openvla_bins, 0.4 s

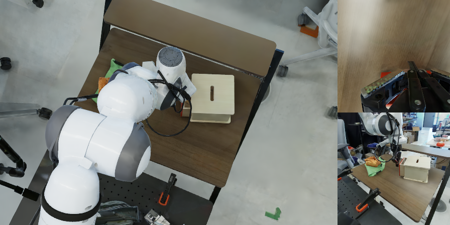R 13 -57 1442, 2 30 96, 6 -95 29, 0. Camera 1412, 0 -31 -95

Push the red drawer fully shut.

143 129 128 128 128 128 0
